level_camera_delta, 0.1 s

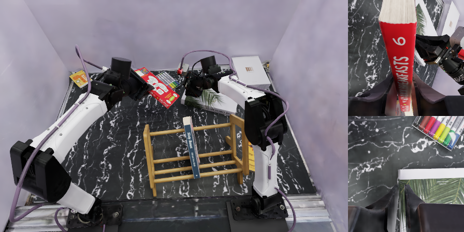R 50 723 618, -69 63 36, 35 -14 92, 7. L -104 585 520, 29 61 74, 60 -71 35, 17. Camera 830, -1 83 56, 100 2 0

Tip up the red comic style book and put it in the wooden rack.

R532478526520505498501 L505497487498500511486
